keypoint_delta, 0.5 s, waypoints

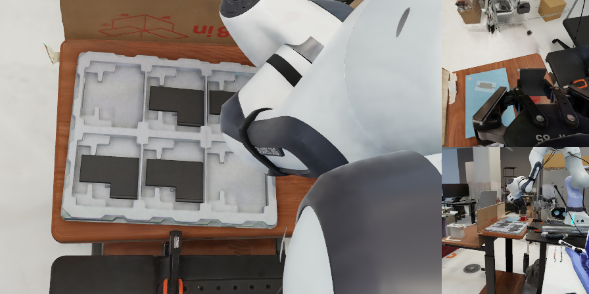R 331 719 343, 67 73 -11, -18 1 -98, 43. Camera 851, 15 91 40, 99 -16 0

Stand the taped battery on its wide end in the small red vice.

R473532495539441461555440540
